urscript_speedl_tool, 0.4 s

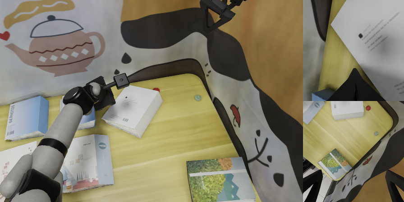R 141 327 489, -20 97 13, 55 0 83, 88. L -148 732 599, 28 83 49, 39 36 -85, 0. Camera 791, 0 78 62, 100 0 0

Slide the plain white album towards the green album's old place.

speedl(in_tool([0.000, 0.000, 0.000, 0.00, 0.00, 0.00]), a=5) # right
rq_move(1) # right
speedl(in_tool([-0.011, -0.013, 0.005, 0.00, -0.03, -0.08]), a=5) # left
rq_move(255) # left
